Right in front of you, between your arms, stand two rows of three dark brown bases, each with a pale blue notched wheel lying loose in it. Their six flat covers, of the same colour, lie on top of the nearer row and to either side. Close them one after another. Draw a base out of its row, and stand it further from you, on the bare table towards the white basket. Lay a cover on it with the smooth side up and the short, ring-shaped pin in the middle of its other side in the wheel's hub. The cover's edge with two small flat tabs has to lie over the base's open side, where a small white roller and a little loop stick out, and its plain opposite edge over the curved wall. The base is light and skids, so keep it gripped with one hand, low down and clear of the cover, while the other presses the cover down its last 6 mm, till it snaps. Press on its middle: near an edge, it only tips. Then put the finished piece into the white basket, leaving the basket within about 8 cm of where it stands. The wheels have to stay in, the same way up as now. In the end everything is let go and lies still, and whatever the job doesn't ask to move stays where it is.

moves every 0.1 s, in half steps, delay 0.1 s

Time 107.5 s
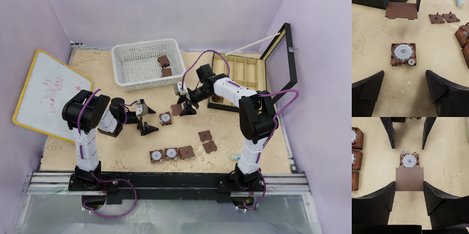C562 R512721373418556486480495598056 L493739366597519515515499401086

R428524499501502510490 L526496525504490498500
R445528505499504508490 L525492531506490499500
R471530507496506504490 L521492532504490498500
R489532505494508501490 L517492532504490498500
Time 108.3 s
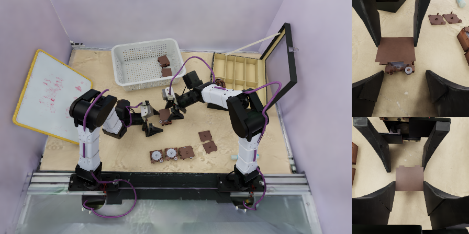C562 R502729372416553485480497598056 L497740366597518515516500401086

R500506500 L504492524502492498500
R500506498 L504492520502492498500
R502506498 L503492514
R502506498 L503494510
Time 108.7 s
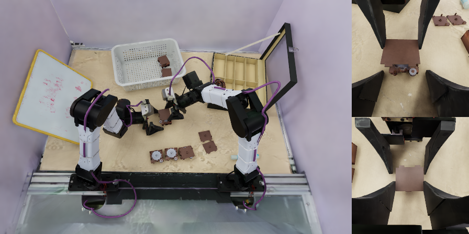C562 R502729372416552485481497598056 L498740369597518519519500402086

L501494506
hold
hold
hold
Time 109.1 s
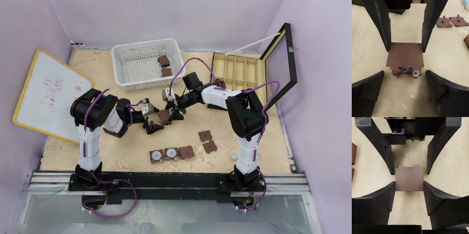C562 R502730372416552485481497598056 L498739370596518520520501402086

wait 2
R502504500498500498490 L498500498
R502510498 L496500498
R502518496494500495490 L496500496
R502526496492500495490 L496500498
R505530494492500495490 L496500496
R505530494492500495490 L496500498
